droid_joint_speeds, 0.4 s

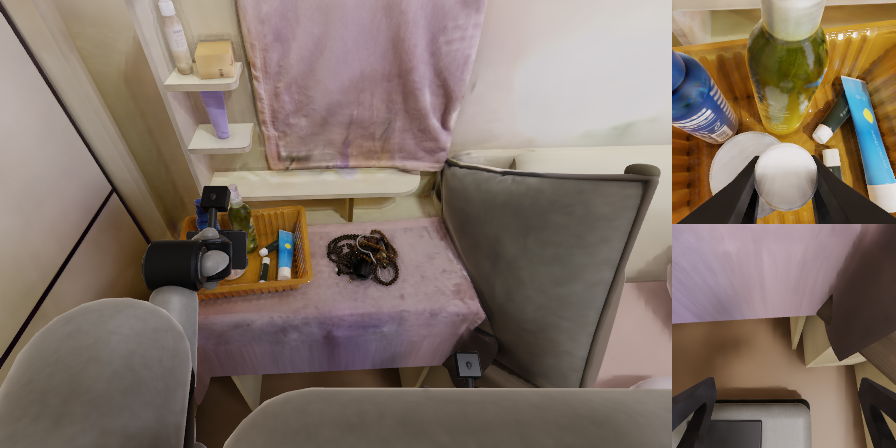R joints 57 31 -6 -134 12 26 16, 283 -163 -112, 67 -1 -74, -1 -100 0, 89. L joints 23 16 14 -144 11 72 -9, 490 263 90, 72 -3 -69, -2 -100 2, 30. Torso joints 595. Base. Camera 65 62 589, 70 0 -72, 0 -100 0

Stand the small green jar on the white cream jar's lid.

[0.00, 0.00, 0.00, 0.00, 0.00, 0.00, 0.00, 0.01, 0.02, 0.09, 0.06, 0.09, 0.10, -0.10, 0.04, 1.00, 0.000, 0.000, 0.000, 0.000]
